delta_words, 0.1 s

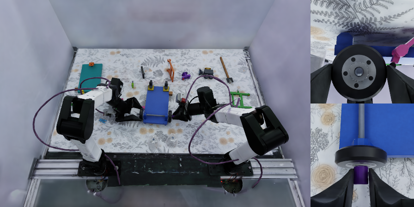R 89 871 437, -91 40 8, 9 2 100, 17. L -92 885 453, 50 86 -6, 8 2 100, 63. Camera 937, -1 86 50, 100 1 0

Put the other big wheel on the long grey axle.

R close 17 L right 0 tipaway 0 close 35
